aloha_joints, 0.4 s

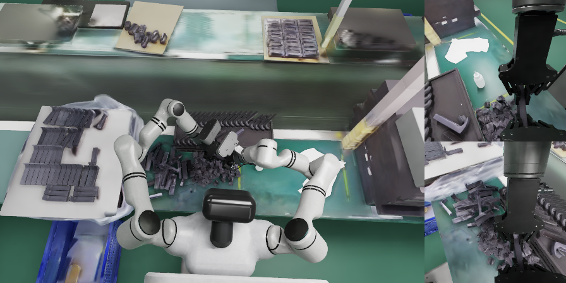R joints 66 84 -111 -110 -108 -90 197, 332 -12 207, 26 37 -89, 89 -45 8, 12. L joints -73 -81 123 54 -113 -86 83, 352 23 194, -19 -52 -83, -89 46 -8, 13. Camera -108 30 1233, 46 2 -89, 6 -100 1
[-1.282, -1.415, 2.142, 0.936, -1.966, -1.507, 1.443, 0.20, 1.155, 1.471, -1.930, -1.916, -1.891, -1.573, 3.442, 0.19]

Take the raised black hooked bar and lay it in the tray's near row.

[-1.281, -1.415, 2.142, 0.938, -1.966, -1.507, 1.443, 0.42, 1.155, 1.470, -1.930, -1.916, -1.891, -1.573, 3.441, 0.00]
